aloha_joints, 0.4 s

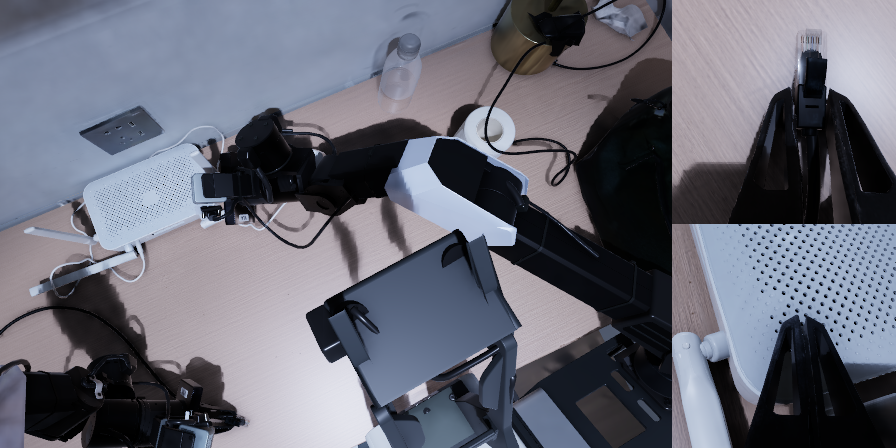R joints 40 146 -125 -13 10 -42, 494 133 48, 45 77 -46, 89 -40 20, 0. L joints 6 116 -45 27 -33 148, 162 262 14, -48 -57 -67, -77 63 1, 11. Camera 242 25 735, 15 -8 -99, -48 -88 0
[0.104, 2.031, -0.784, 0.464, -0.567, 2.581, 0.11, 0.690, 2.556, -2.182, -0.218, 0.168, -0.727, 0.00]

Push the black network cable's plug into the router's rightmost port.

[0.121, 1.845, -0.746, 0.490, -0.618, 2.398, 0.00, 0.689, 2.570, -2.173, -0.203, 0.161, -0.730, 0.00]
